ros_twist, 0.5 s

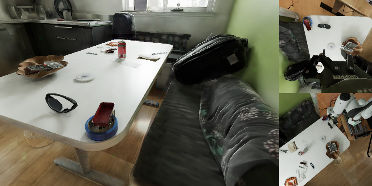R 430 46 371, 17 0 -99, -40 91 -7, 71. Camera 263 -508 317, 66 55 -51, 65 -76 3

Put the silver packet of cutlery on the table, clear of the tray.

twist: {linear: {x: 0.025, y: 0.096, z: -0.062}, angular: {x: -0.01, y: 0.05, z: 0.31}}
gripper: {position: 0.070}
